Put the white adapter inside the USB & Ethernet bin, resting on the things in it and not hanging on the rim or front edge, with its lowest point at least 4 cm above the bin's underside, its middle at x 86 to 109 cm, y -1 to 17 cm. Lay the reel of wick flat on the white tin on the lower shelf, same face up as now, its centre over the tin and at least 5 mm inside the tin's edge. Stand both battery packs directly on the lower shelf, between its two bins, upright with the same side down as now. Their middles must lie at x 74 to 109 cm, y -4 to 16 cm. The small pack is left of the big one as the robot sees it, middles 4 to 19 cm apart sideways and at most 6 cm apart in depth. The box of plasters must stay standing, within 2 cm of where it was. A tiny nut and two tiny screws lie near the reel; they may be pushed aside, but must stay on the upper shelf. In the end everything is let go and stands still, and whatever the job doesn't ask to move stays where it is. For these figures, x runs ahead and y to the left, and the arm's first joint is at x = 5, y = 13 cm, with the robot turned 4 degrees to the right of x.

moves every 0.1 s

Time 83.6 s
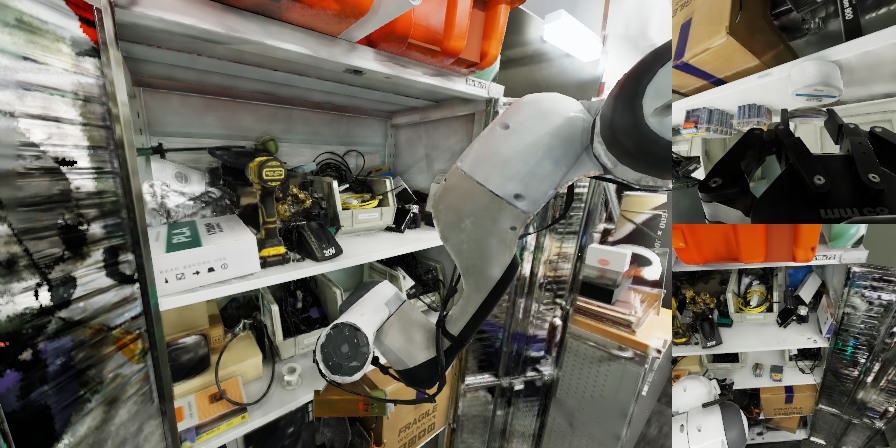C513 R504621395502566575400502501042e575494312

R489507508503499502490
R490507508503500502490
R491504507503500502490
R491504507503500502490
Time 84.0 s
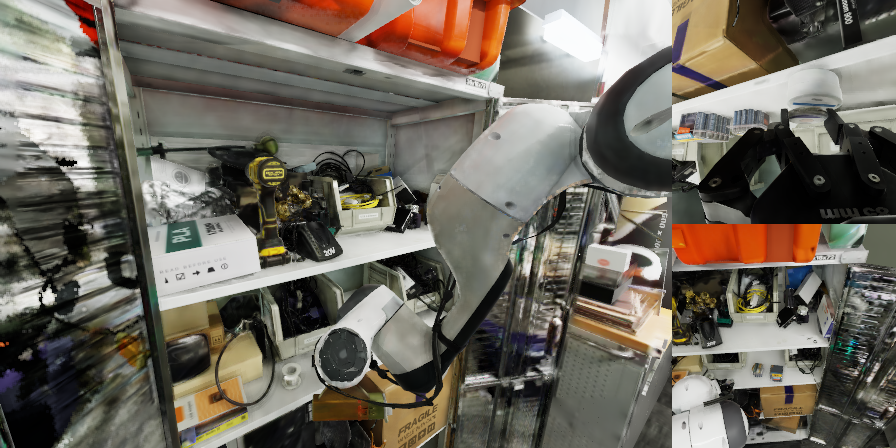C513 R504624396502566575400502500042e574496313

R491505508503500503490
R492504508503501503490
R492502507503501503490
R493500507503501502490
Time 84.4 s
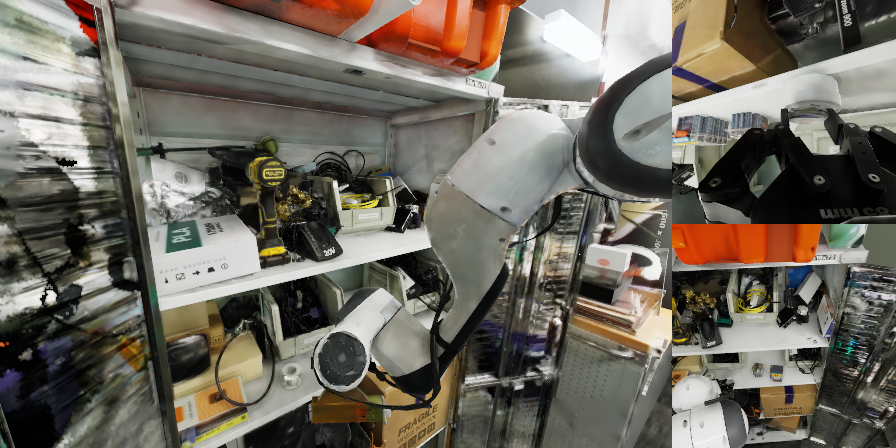C513 R503625396501566575400502500042e573497314

R494499506503501502490
R494499506502501502490
R494499505502501502490
R495499505502501502490
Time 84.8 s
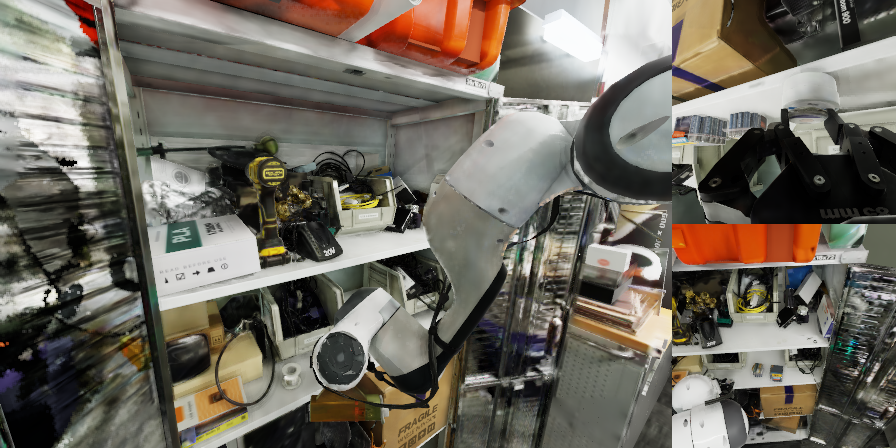C513 R502625397501565576400501501042e573498314

R496499503
R497499501
hold
hold
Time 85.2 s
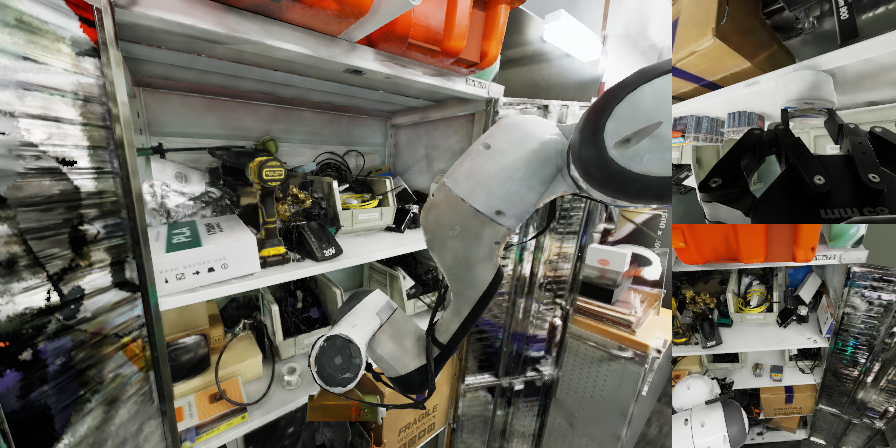C513 R501625398501564577400500501042e572499315

hold
hold
hold
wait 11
R501499499500499500514
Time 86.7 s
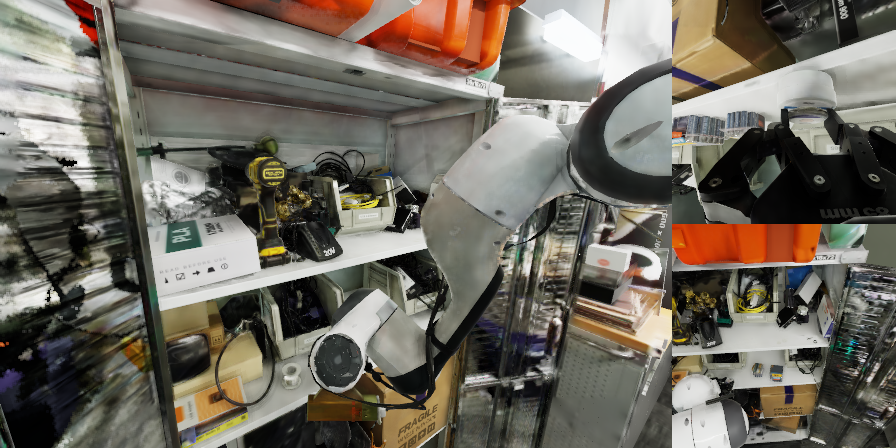C513 R501625398501564577400500501042e572499315

R501499499500499500514
R501500499500500500514
R501500499500500500507
hold
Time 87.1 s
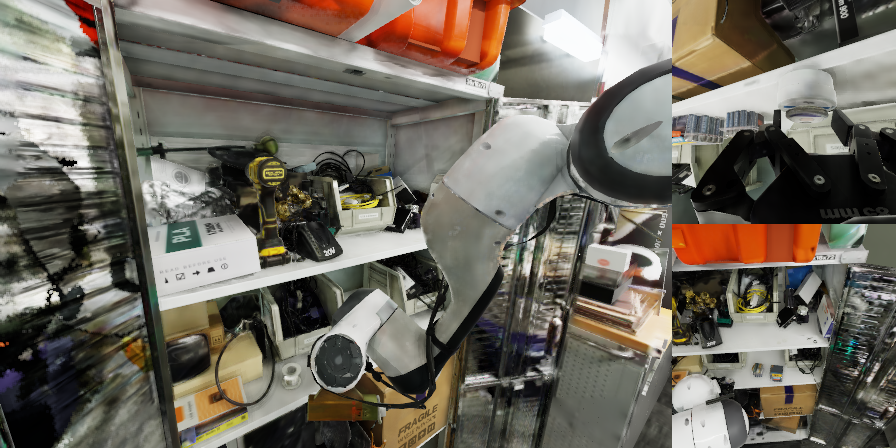C513 R501625398501564577400500501056e573498315

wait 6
R500492497
R500486493
R501480490
R502477487
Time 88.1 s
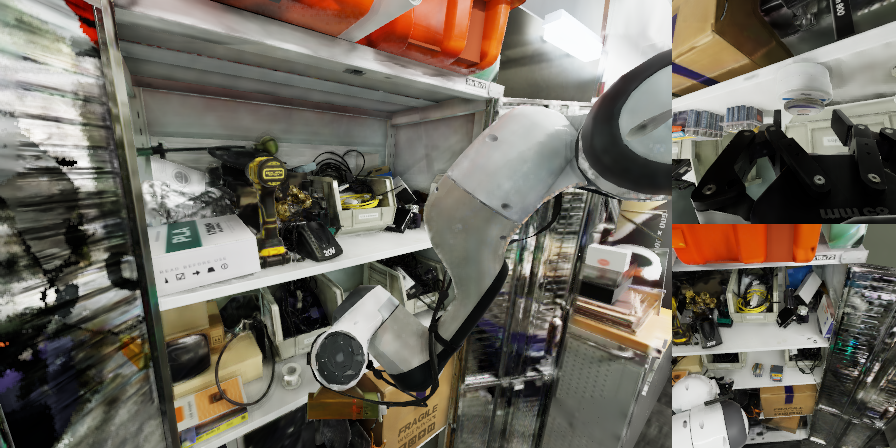C513 R501622397499564577400499500056e574496313

R504473481
R505470475
R507466468
R509462463
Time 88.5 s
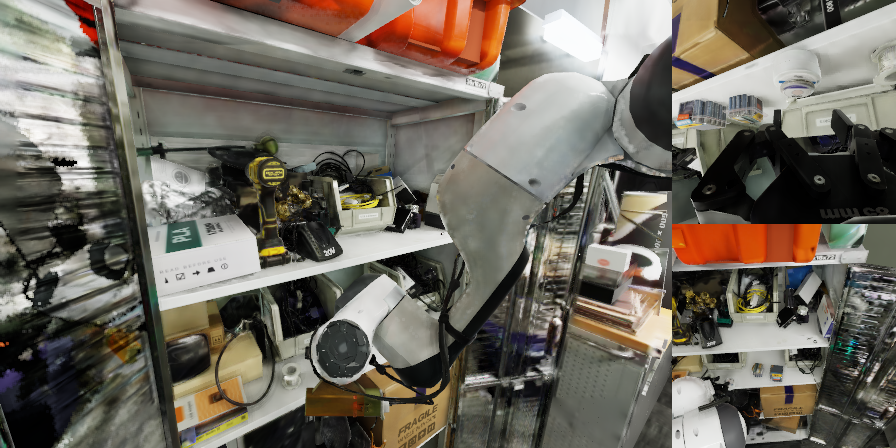C513 R500613390498564577400497500056e577489308

R509467468500501497500
R509473474500501497500
R508484484500501497500
R506492492499501497500
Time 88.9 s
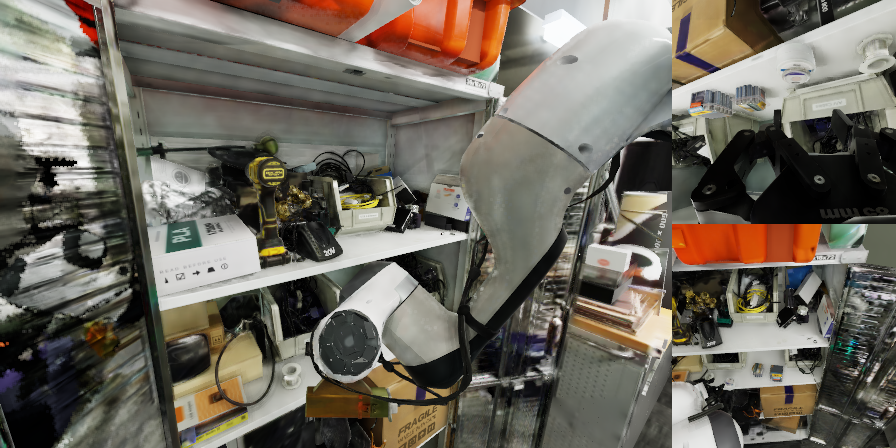C513 R502605383498563577400497500056e581483302

R504498496499501497500
R502500498499501497500
R501501499499501497500
R501500500499501497500
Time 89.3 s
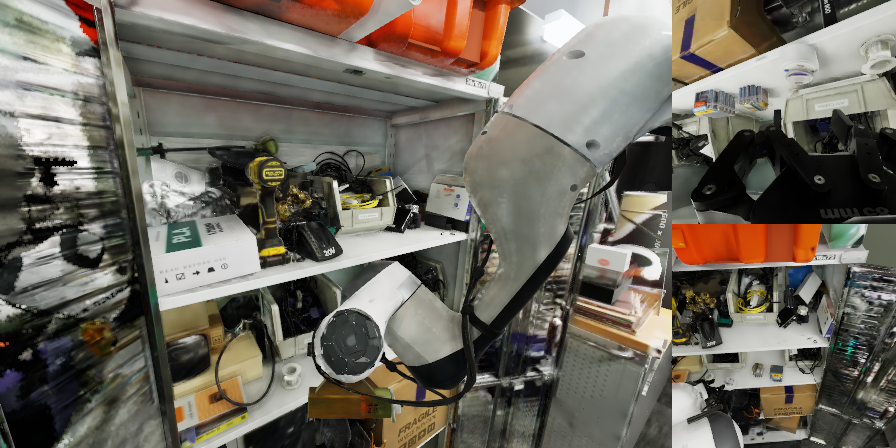C513 R503605382499564577400498500056e581482302

hold
R498499500
R497499501
R498499502
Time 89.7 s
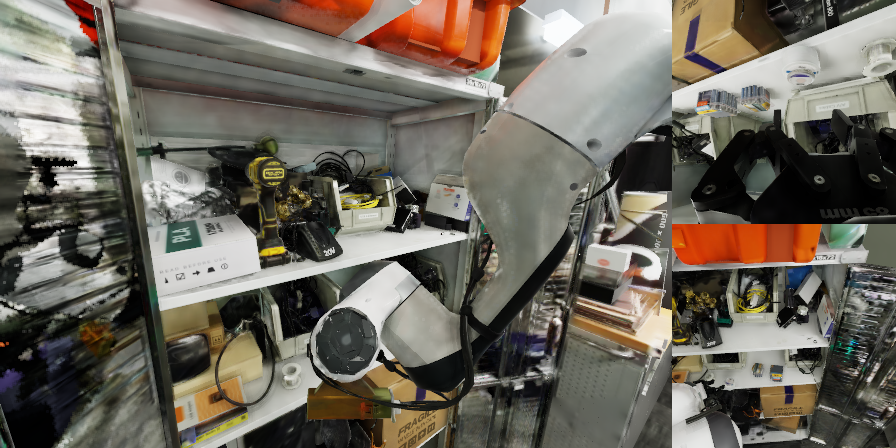C513 R503605381501564577400500501056e581482301

R498499503
R499500503
R500501502
hold
